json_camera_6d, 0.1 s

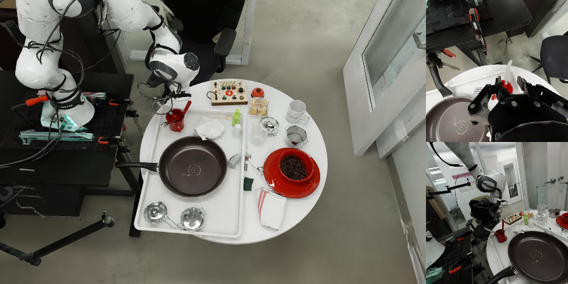R -224 -201 1395, -44 27 86, 37 -81 45, 50. Camera 1284, 0 -52 -85
{"arm": {"position": [-0.224, -0.201, 1.395], "rotation": [-0.819, -0.515, -0.255, 0.370, -0.812, 0.451], "gripper": 0.050}}

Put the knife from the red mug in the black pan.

{"arm": {"position": [-0.218, -0.195, 1.409], "rotation": [-0.792, -0.557, -0.249, 0.420, -0.794, 0.439], "gripper": 0.050}}
